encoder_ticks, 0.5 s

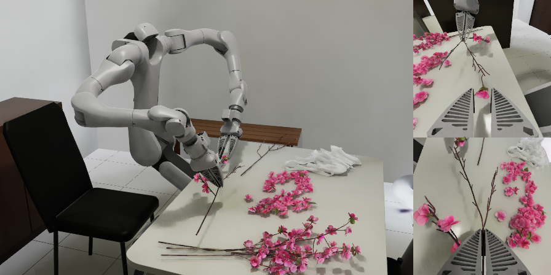R joints -108 -69 13 -115 0 -7 61, 447 -295 88, 34 41 -85, 93 0 37, 5. L joints -16 57 148 -112 -45 -16 -15, 375 -3 81, 4 -79 -61, -99 6 -15, 36. Camera 908 -1736 831, -32 88 -34, 94 34 0
824,1267,2197,742,2048,1968,2745,5,1871,2699,3737,770,1534,1870,1875,36

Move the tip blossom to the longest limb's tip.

824,1267,2197,742,2048,1968,2745,4,1719,2712,3658,617,1362,2118,1856,24
